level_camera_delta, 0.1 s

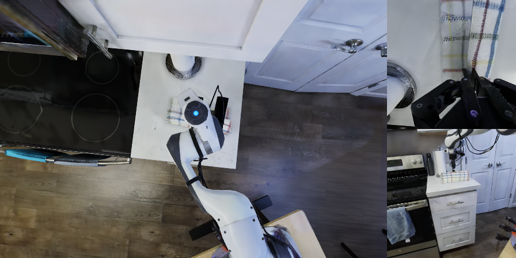R 4 1056 149, 2 99 13, -19 13 -97, 9. Camera 1162, -1 100 8, 100 1 0

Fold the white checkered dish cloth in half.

R502528539500500500491
